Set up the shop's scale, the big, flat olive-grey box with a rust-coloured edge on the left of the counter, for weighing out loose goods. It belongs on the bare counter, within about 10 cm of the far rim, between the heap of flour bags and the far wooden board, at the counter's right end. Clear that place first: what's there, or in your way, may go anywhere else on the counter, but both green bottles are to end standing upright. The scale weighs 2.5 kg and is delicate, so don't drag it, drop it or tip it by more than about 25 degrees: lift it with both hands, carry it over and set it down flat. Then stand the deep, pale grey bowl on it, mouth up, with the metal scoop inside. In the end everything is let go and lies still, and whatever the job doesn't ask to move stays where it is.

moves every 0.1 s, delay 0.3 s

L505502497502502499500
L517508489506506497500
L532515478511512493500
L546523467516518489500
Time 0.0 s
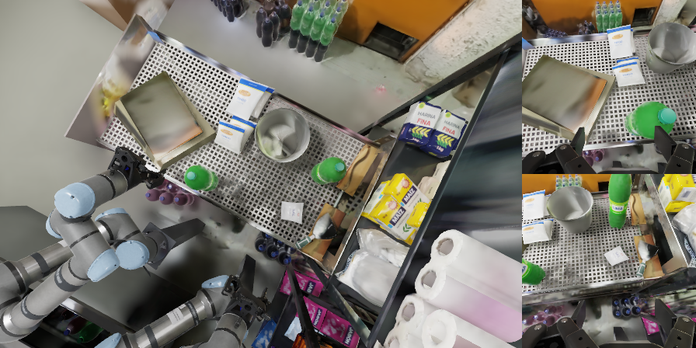C586 R493728181529587540582499443087 L407730274526588540584500446087

L554529459518521485500
L554530457517522484500
L545526463514518485500
L531519474509513489500
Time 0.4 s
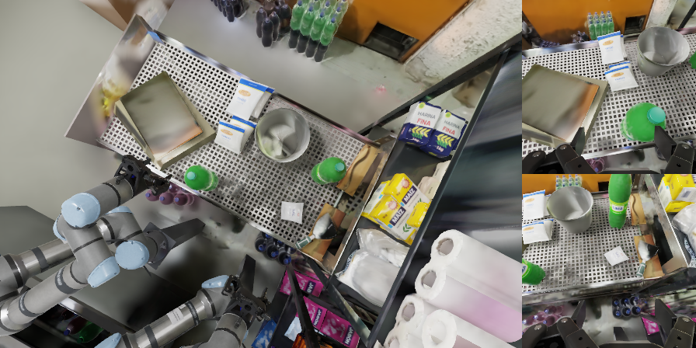C586 R493728181529587540582499443087 L412732270531585543580501441087

L518512484505507493500
L509506492503504496500
L504503496
L502501498
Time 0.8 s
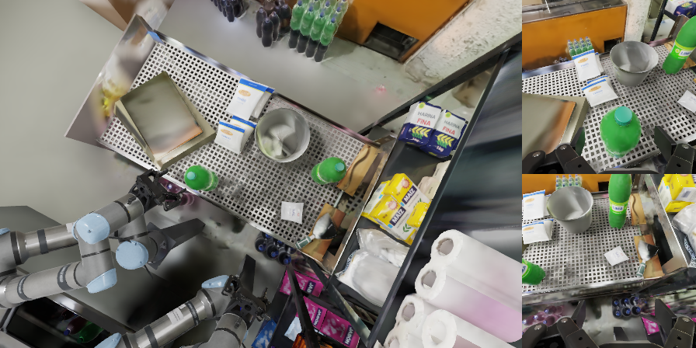C586 R493728181529587540582499443087 L425739261549573547569501428087

hold
hold
hold
hold
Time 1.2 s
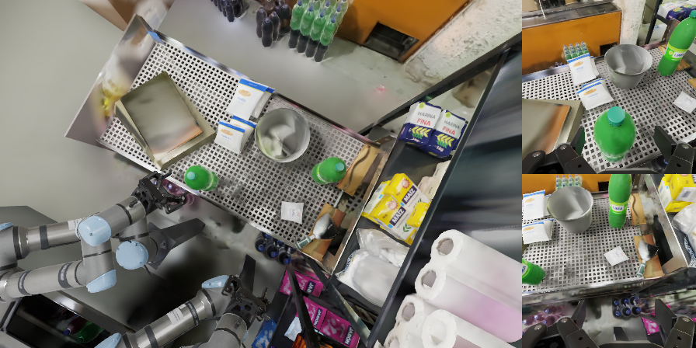C586 R493728181529587540582499443087 L427741259553571547567500425087

hold
hold
L503504503499500500484
L506508506499500500484
L509513509499500500483
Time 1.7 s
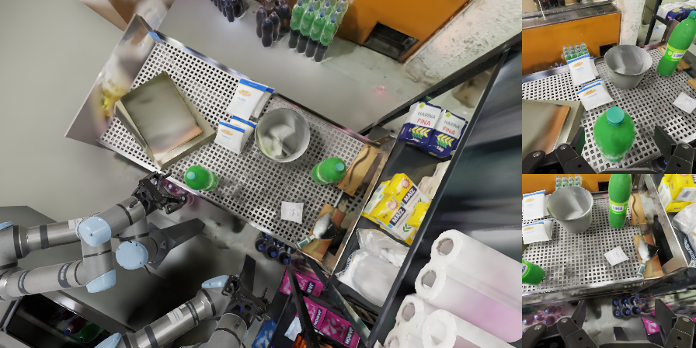C586 R493728181529587540582499443087 L427741259553570547567500425087

L511516510
L511516510500500501492
L511517510500500501483
L511517511500500501483
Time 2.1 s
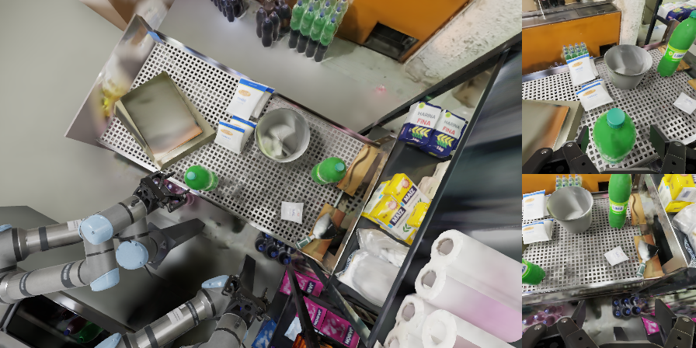C586 R493728181529587540582499443087 L428742260553570547567500425075

L512518511500500500484
L512519511
L511517511500500500493
L509515509
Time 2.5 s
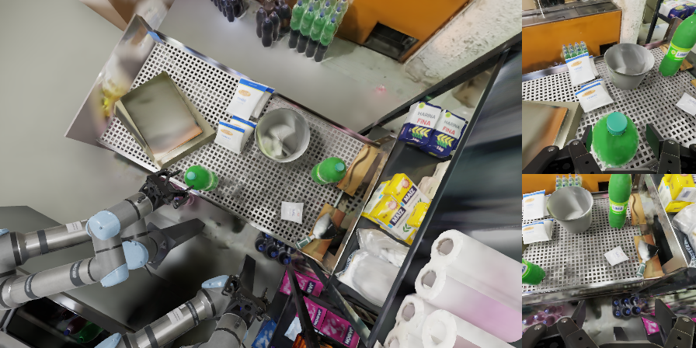C586 R493728181529587540582499443087 L431746262553571547567500426066

L507512507
L506510505500500500460
L505508505500500500460
L504506503500500500460
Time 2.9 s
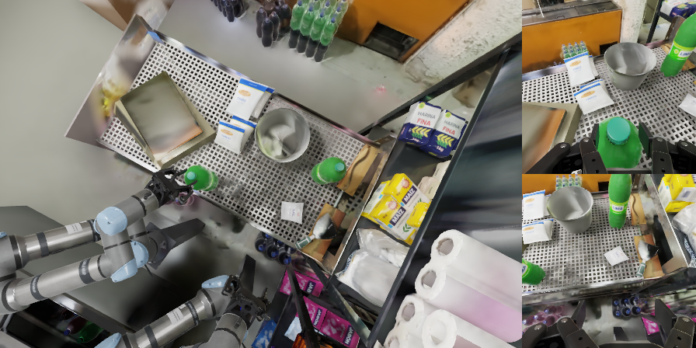C586 R493728181529587540582499443087 L433750265553571547567500426054

L502504502
L501503501500500501460
L501502501500500501468
L500502500500500501468
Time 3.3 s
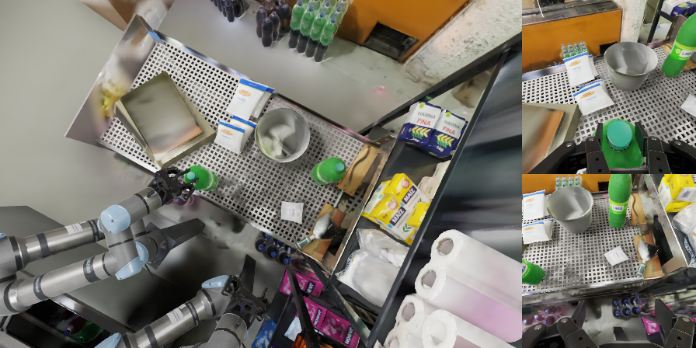C586 R493728181529587540582499443087 L435751266553570547567500426038

L500502500500500501468
L500496500
L500490500
L500484500
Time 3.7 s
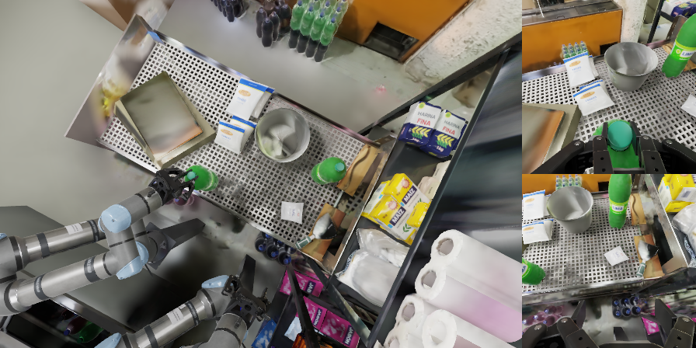C586 R493728181529587540582499443087 L435752266553570548567500426031

L501478500
L501473500
L501471500
L501471500
L501470500
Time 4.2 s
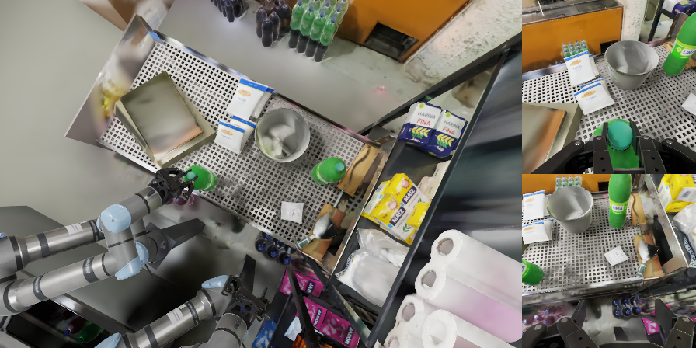C586 R493728181529587540582499443087 L435750266551572547567501426031

L501470500
L501470500
L501469500
L501470500
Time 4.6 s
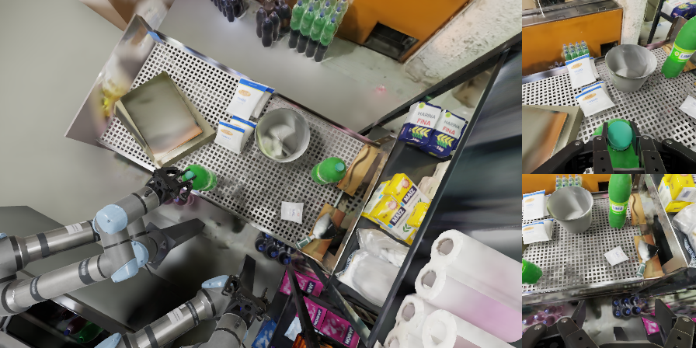C586 R493728181529587540582499443087 L435744266551572547567501426031

L501471500
L501471500
L500471500
L500470501
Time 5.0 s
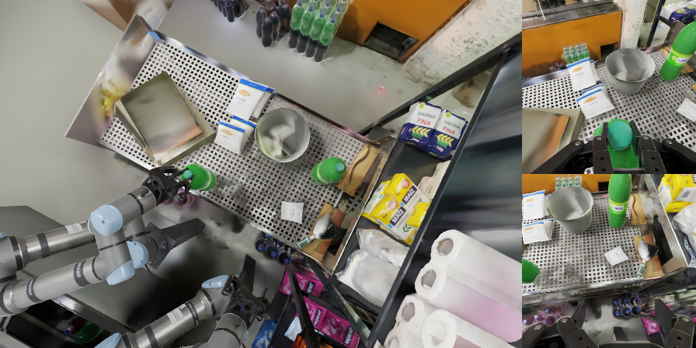C586 R493728181529587540582499443087 L435738266552572547567501426031

L500470501
L500471501
L500471501
L500471500
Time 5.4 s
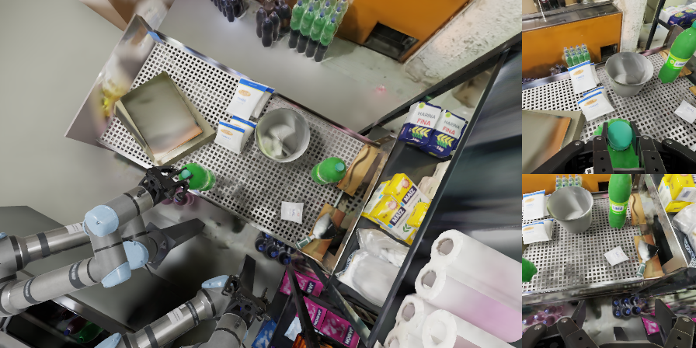C586 R493728181529587540582499443087 L435733266552572547567501426031

L500470500
L500470500
L501470500
L501471500
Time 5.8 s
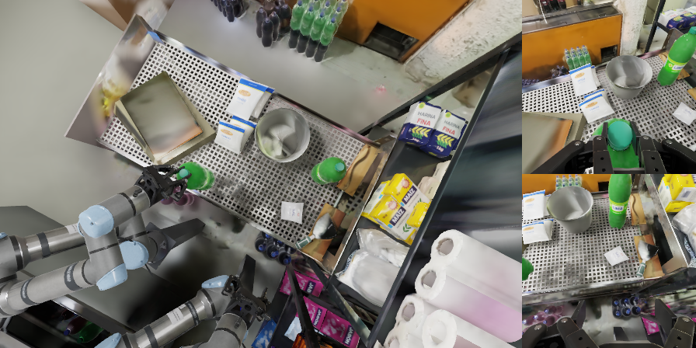C586 R493728181529587540582499443087 L435727266552572547567501426031

L501477500
L500482500
L500488500
L500491500
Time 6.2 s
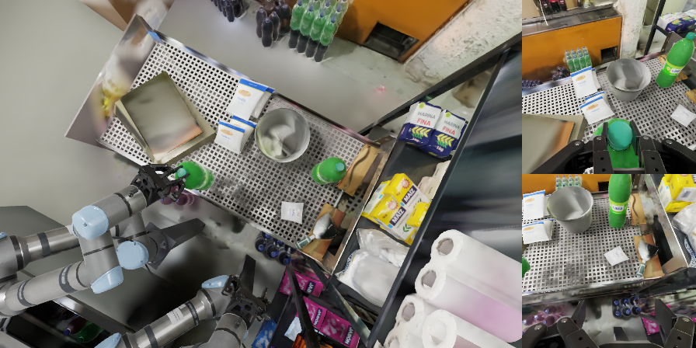C586 R493728181529587540582499443087 L435721266552572547567501426031

L500493500
L500494500
L500495500
L500496500
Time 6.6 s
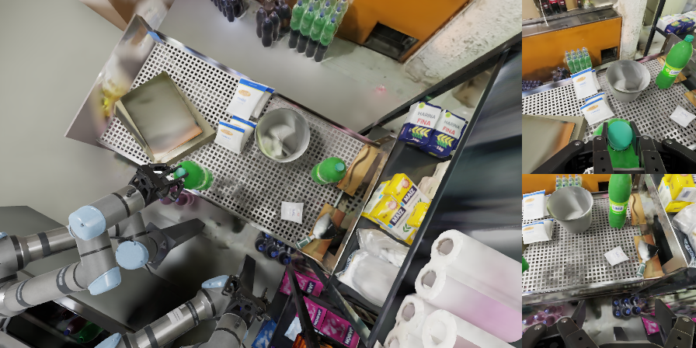C586 R493728181529587540582499443087 L435719266552572547567501426031

L500497500
hold
hold
hold
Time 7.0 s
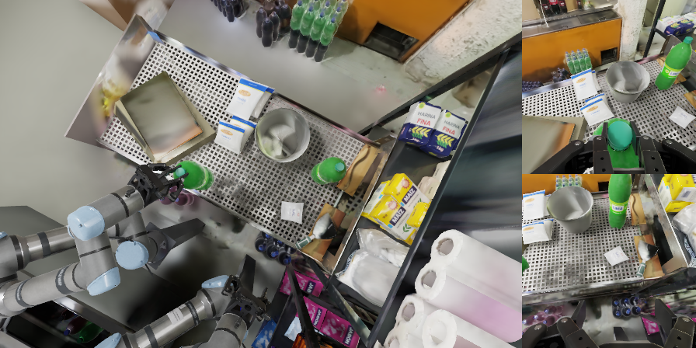C586 R493728181529587540582499443087 L435718266552571547567501426031

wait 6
L501499502
L503493507
L507484515499498500490
L512472526499497500490
L517461539499495500490
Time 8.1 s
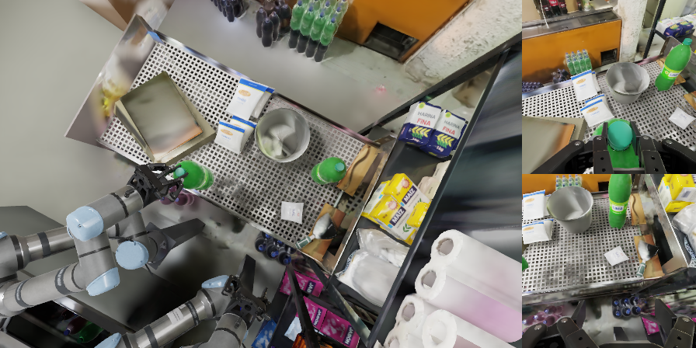C586 R493728181529587540582499443087 L435717266552571548567500426031

L521452554499494501490
L524447570499493501490
L525444587499491501490
L524446605499490501490
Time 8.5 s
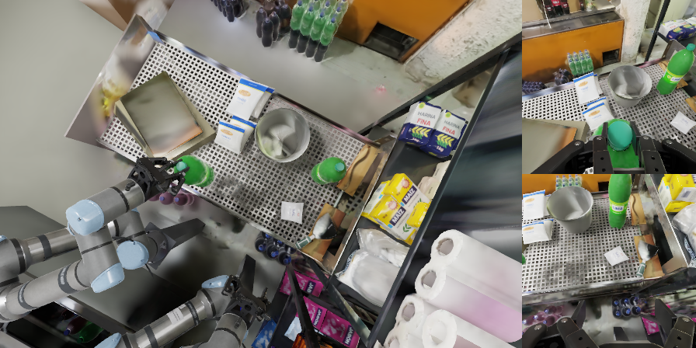C586 R493728181529587540582499443087 L437711272551571548569500427031

L520450624499490501490
L513464600499492501490
L506471614499492501490
L496479628499491501490
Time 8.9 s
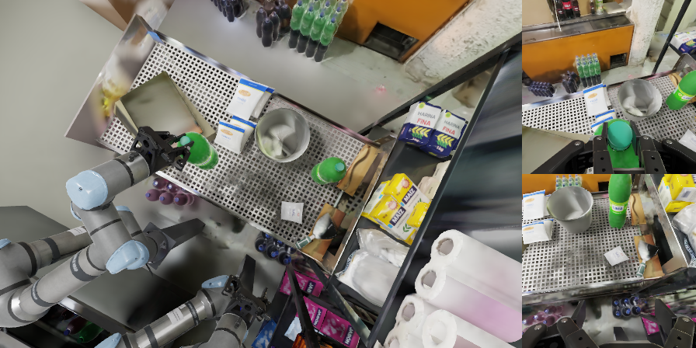C586 R493728181529587540582499443087 L444698291547572551574500432031

L494486604499493500490
L482492623500492500490
L468500638500491500490
L471502612500493500490
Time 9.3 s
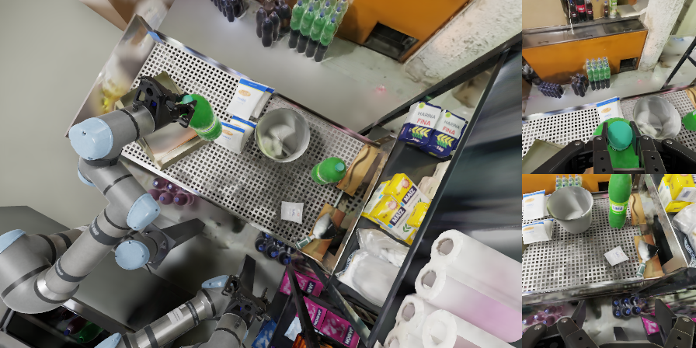C586 R493728181529587540582499443087 L446690319543573554578500438031

L455510627500492500490
L463510593500494500490
L447518608500493499490
L429527620500492499490
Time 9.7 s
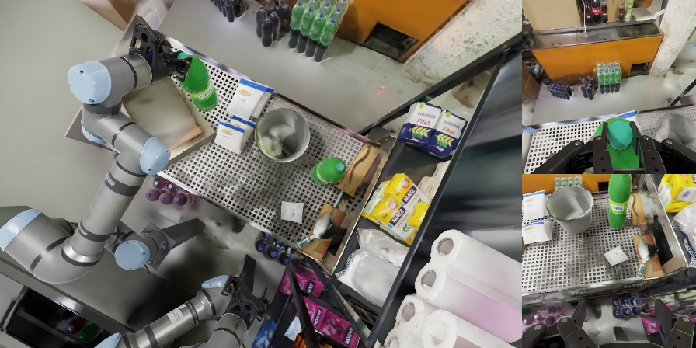C586 R493728181529587540582499443087 L441689349539573557582500443031

L439523598501493499490
L421532606501493499490
L409539605501492499490
L426532582501494499490
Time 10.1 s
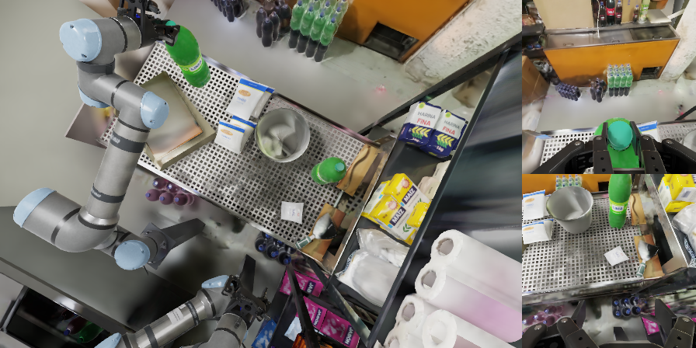C586 R493728181529587540582499443087 L432692371536573558585500448031

L414538582501494500490
L408541577501494500490
L404544572501494500490
L423535554501495500490
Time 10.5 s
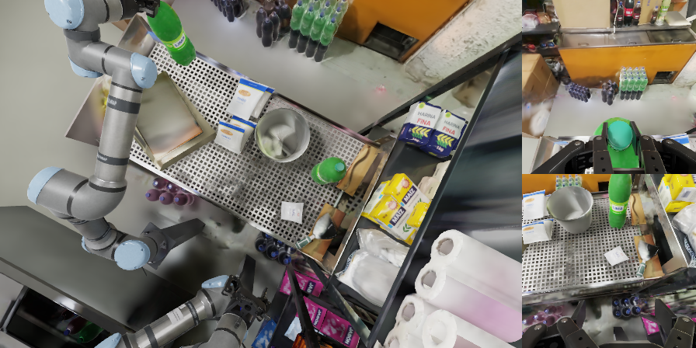C586 R493728181529587540582499443087 L410701399532572562589500454031

L427533545501496500490
L439528535501497499490
L453522526
L466515517
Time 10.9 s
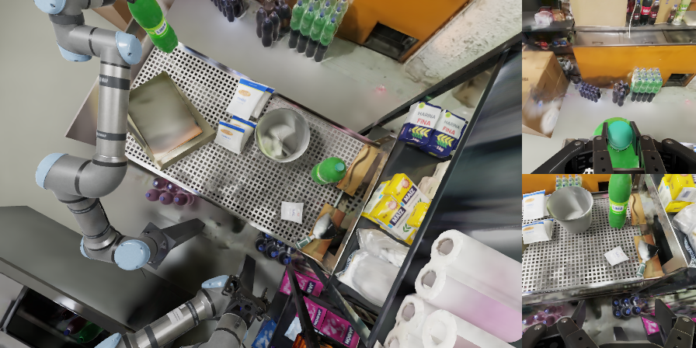C586 R493728181529587540582499443087 L391710415529572563591500458031

L479508510
L489503504
L495501501
L497500500
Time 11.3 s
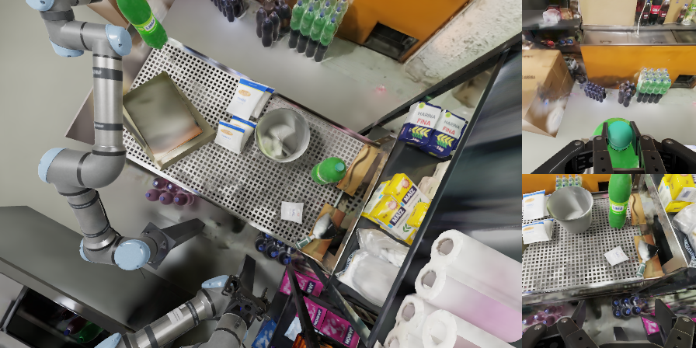C586 R493728181529587540582499443087 L377717424528571565592500460031

hold
hold
hold
hold
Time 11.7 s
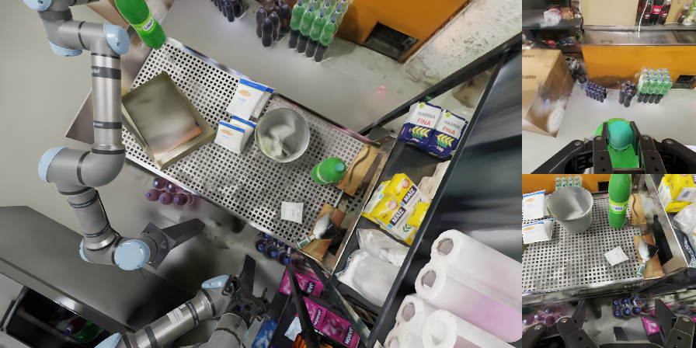C586 R493728181529587540582499443087 L375718424528571565592500460031

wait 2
L501505500
L501511500
L501517500
L501519499
L501519499
L500521499
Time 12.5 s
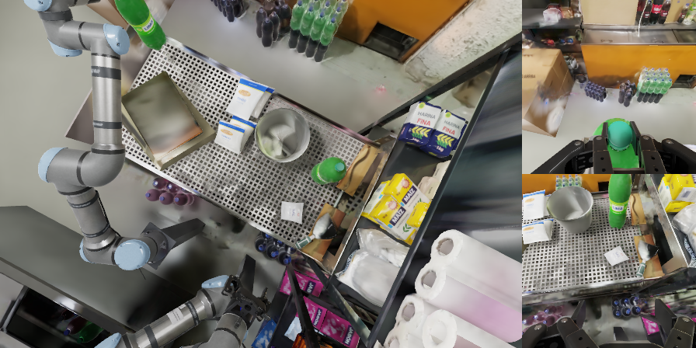C586 R493728181529587540582499443087 L375719424528571565592500460031

L500521499
L500517499
L500517499
L501517499
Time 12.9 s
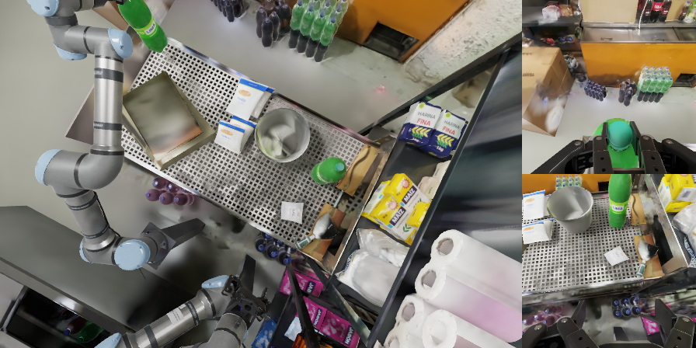C586 R493728181529587540582499443087 L375725424528571564592500460031

L501519499
L501520499
L501521499
L500521499
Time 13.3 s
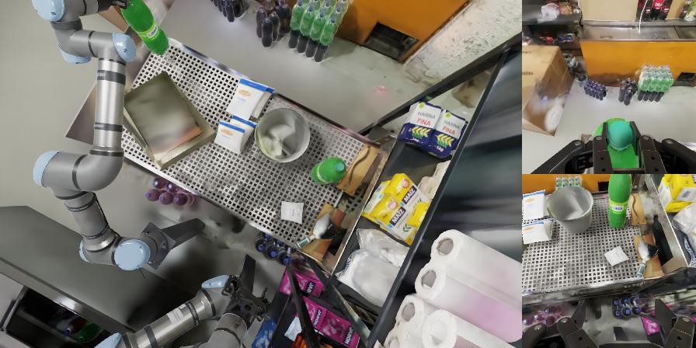C586 R493728181529587540582499443087 L375730424528571564592500460031

L500521499
L500517499
L500517499
L501518499
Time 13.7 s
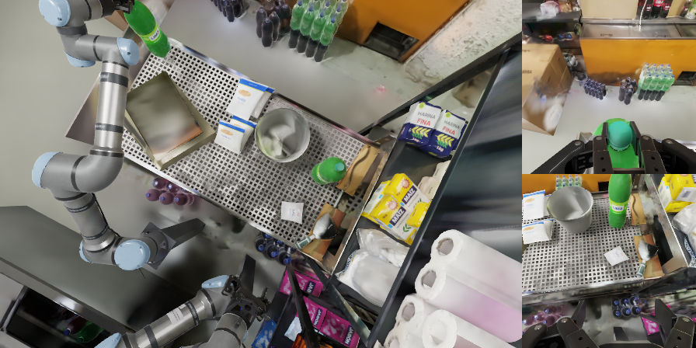C586 R493728181529587540582499443087 L375736424528571564592500460031

L501519499
L501520499
L501521499
L500521499
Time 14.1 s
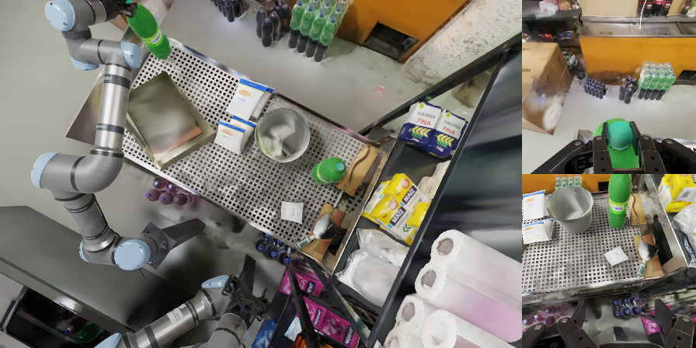C586 R493728181529587540582499443087 L375740424528571564592500460031

L500521499
L500517499
L501513499
L501510500
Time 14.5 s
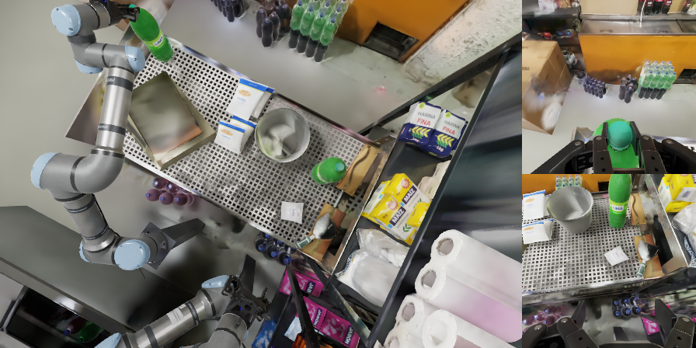C586 R493728181529587540582499443087 L375747424528571564592500460031

L501508500
L501506500
L501505500500499500520
L500505499500499500520
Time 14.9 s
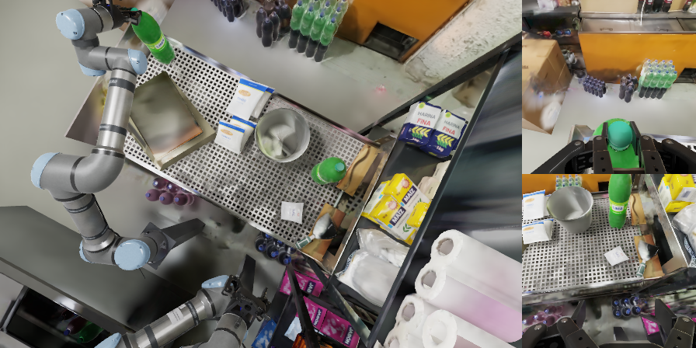C586 R493728181529587540582499443087 L375751424528571565592500460031

L500505499499499500520
L500505499499500501520
L500505499499500501519
L500506499499500501505
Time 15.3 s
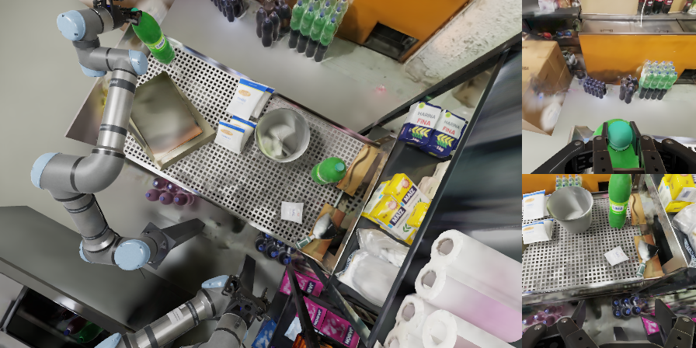C586 R493728181529587540582499443087 L375751424528570565592500460031

L500500498499500501512
L500494497499500500512
L499487496499500500512
L499480496500500500512
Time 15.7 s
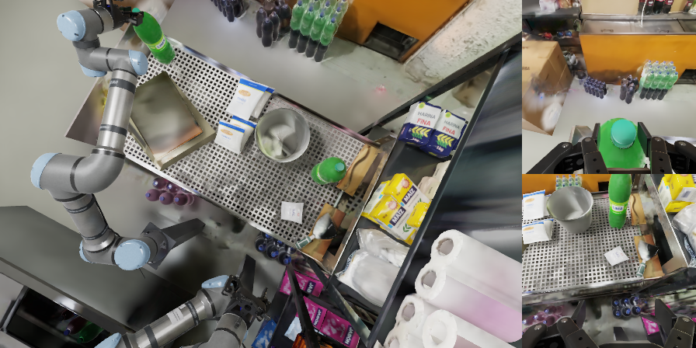C586 R493728181529587540582499443087 L375751424528570565592500461051

L499476496
L498474496
L498478496
L498478496500500500511
